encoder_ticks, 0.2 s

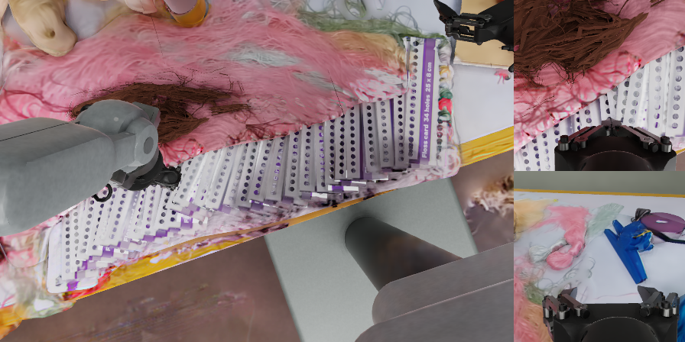R joints -94 81 33 119 5 -31 -5, 416 -218 169, 81 10 -58, 13 -99 2, 89. L joints -35 -49 132 -94 -108 33 -9, 291 369 64, -15 12 -98, -56 -83 -1, 0. Camera 211 134 872, 6 8 -100, -33 -94 -9
975,2973,2422,3407,2106,1691,1996,89,1654,1492,3549,982,825,2427,1947,0

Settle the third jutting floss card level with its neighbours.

975,2973,2422,3407,2106,1691,1996,89,1657,1440,3591,997,787,2383,1965,0
